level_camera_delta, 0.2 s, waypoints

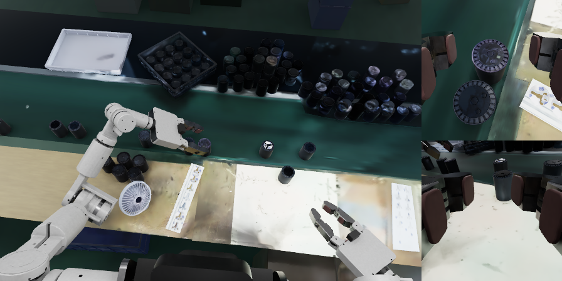R 442 1125 314, -49 28 82, 87 18 46, 58. L -25 1166 642, 69 71 14, 18 2 -98, 102. Camera 1278, 1 88 48, 100 -1 0

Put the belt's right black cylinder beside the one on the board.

R500500500500499500499 L500530500501500500500
